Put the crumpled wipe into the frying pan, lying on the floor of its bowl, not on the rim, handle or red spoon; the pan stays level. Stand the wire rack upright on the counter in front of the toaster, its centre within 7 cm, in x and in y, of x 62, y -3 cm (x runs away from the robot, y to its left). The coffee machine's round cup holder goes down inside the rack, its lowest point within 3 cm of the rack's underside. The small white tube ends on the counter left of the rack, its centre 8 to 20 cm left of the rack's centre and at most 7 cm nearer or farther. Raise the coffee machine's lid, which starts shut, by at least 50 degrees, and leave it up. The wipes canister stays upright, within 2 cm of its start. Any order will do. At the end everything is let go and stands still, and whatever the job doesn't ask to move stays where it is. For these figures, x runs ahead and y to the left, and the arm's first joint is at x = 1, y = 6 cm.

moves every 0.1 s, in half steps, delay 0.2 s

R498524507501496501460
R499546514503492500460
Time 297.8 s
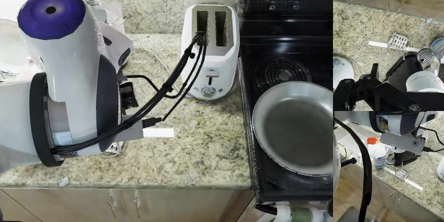C560 R469653337497598520401501485087e487582204

R497572524504486502460
R497590530504482502460
R495594531505480503470
R494596532504480504481
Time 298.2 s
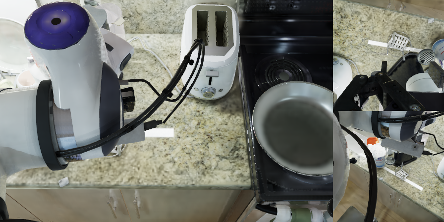C560 R469661339497598521402501482054e487582207

R494594532505478506491
R494592532505478506500
R495592534507478505500
R495594534507480505500
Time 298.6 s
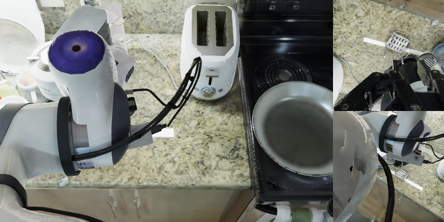C560 R469676343494597523404500473034e487582214

R495594534507480505500
R494594535507480505500
R494594535507478505500
R495594537507478505500
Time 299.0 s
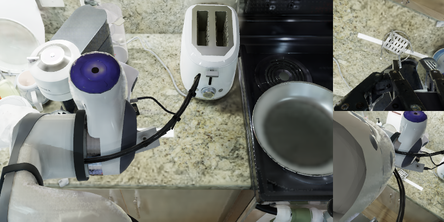C560 R468690348490597524407500464034e486582223

R497594535507478502500
R498594537507480502500
R496594538507480502500
R496590538507480502500
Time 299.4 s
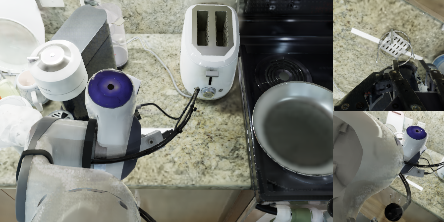C560 R467704352486596525410499456034e485584234

R499580538507482502500
R498566540507484502500
R495552537507486502500
R494542535506488500500
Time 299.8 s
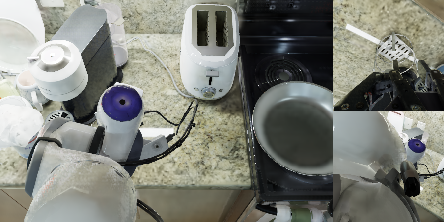C560 R467717354483595526414499449034e483587244

R496524528506492500500
R497518527504494502500
R499514525504494502500
R500514524504494502500
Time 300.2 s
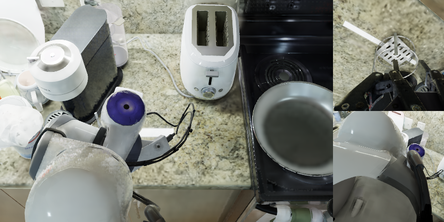C560 R467723356482595526416499446034e481590250

R500516524506494500500
R499518523506494500500
R497518521504494502500
R499514520504494502500
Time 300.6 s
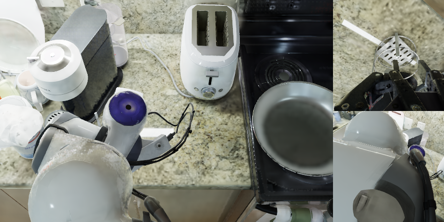C560 R467725357482595526417499444034e481591253

R499508520504496502500
R500502518504496502500
R499498517
R501498516
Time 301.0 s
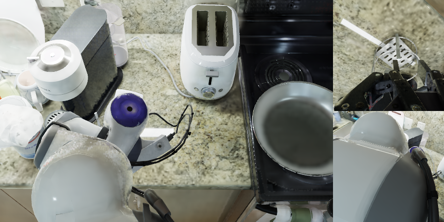C560 R467727358481595526418499443034e481592255

R499496514
R501498513
R500500508
R500500506
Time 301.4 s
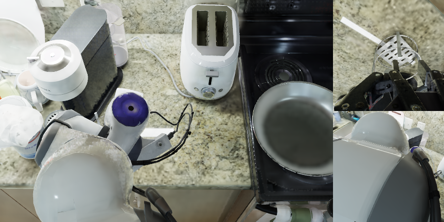C560 R466727359480594527419499442034e481592256

hold
hold
hold
hold
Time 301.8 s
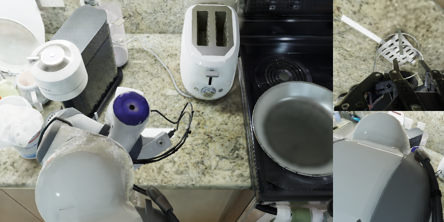C560 R466727360480594527419500442034e482593257

R500524503
R498550507
R498574513
R496586517
R498570518
R498552518
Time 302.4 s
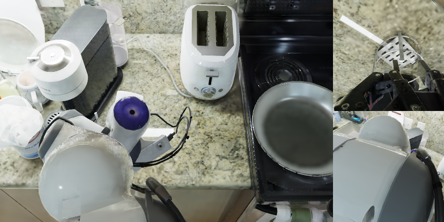C560 R466734361480594527419500442034e481596261

R496536517
R496518514
R497508508
R498502507
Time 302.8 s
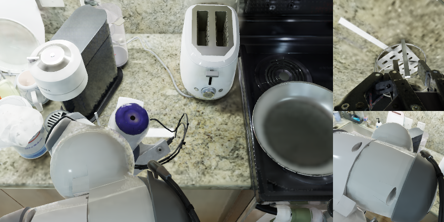C560 R466742362480594527419499442034e482600267

R498498504
R500498503503500500465
R500498500501500499465
R500500500501500499467
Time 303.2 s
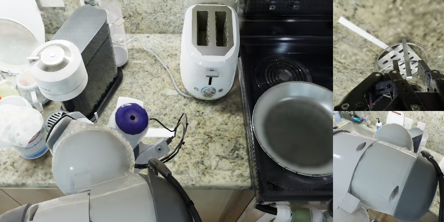C560 R465742363480594527419500442032e482601268

R501500499500500500478
R500500497500500500488
R500500497500500500491
R500500497500500500491
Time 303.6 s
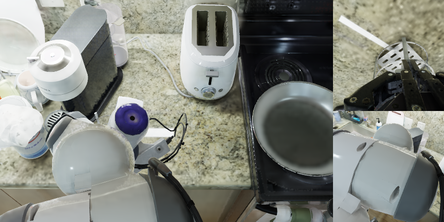C560 R465742363480594528419500442008e482601268

R500500497500500500491
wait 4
R509486492
R516470485
R521466481
R521464479
R518464478
R515466478
